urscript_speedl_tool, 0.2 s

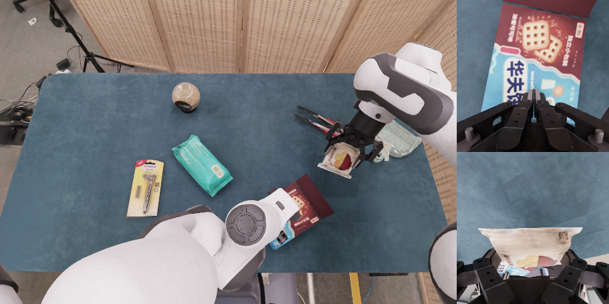R 332 716 255, -30 82 -48, 86 1 -51, 75. L 128 767 78, 29 95 11, 61 -10 -78, 1. Camera 837, 0 93 36, 100 0 0

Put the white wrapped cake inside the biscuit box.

speedl(in_tool([0.034, 0.072, 0.092, 0.24, -0.10, 0.33]), a=5) # right
rq_move(30) # right
speedl(in_tool([0.000, 0.000, 0.000, 0.00, 0.00, 0.00]), a=5) # left
rq_move(255) # left
